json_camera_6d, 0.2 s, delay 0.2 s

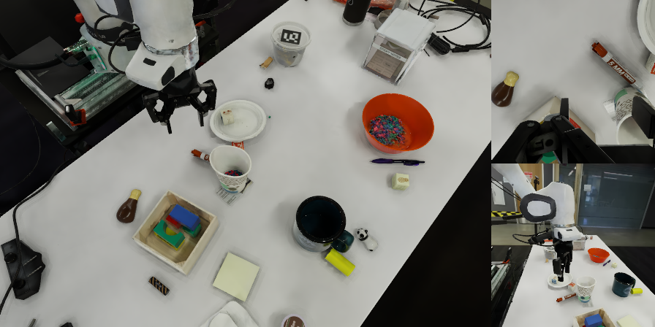R -129 -83 719, -3 59 81, 95 -24 21, 64. Camera 764, -1 -47 -88
{"arm": {"position": [-0.129, -0.083, 0.719], "rotation": [-0.322, -0.772, 0.548, 0.946, -0.244, 0.213], "gripper": 0.064}}

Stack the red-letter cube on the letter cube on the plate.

{"arm": {"position": [-0.057, -0.099, 0.774], "rotation": [-0.113, -0.693, 0.712, 0.993, -0.095, 0.065], "gripper": 0.069}}
